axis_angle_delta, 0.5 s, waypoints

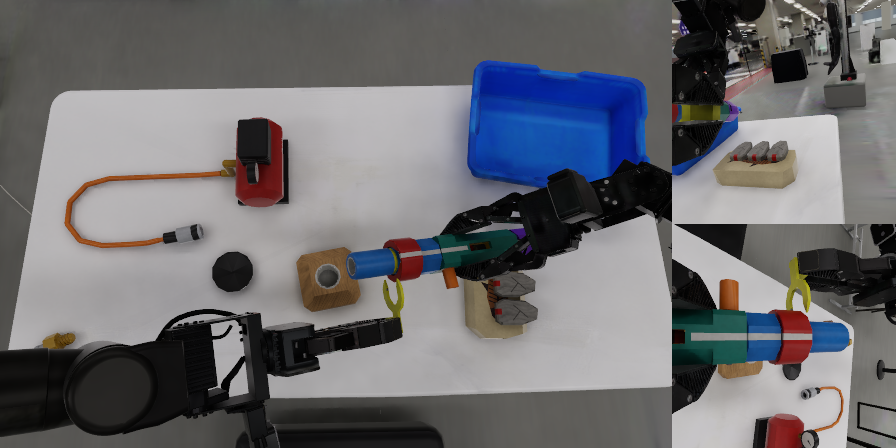R 439 -163 202, -16 78 -61, 98 19 0, 46. L 332 -65 230, 18 -92 -35, 10 37 -92, 14. Camera 302 -1 849, 27 1 -96, 0 -100 -1

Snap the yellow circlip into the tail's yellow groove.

right gripper: 3.5
left position: 0.8 0.1 0.2; rotation: -1.00 0.05 0.09 0.2; gripper: 0.0
